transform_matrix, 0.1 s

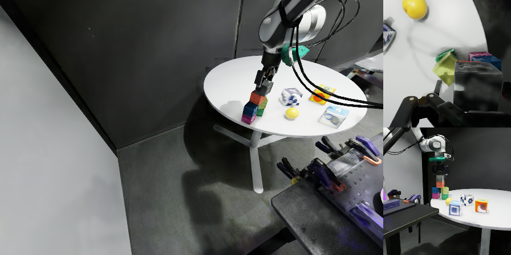R 579 -18 190, 0 -1 -100, -28 96 -1, 88. Camera 132 545 598, 65 -26 -71, -43 -90 -7
matrix: -0.960 -0.279 0.003 0.579 -0.279 0.960 -0.013 -0.018 0.001 -0.013 -1.000 0.190; gripper: 0.088

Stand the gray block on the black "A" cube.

matrix: -0.958 -0.285 0.006 0.575 -0.285 0.958 -0.003 -0.017 -0.005 -0.004 -1.000 0.192; gripper: 0.048
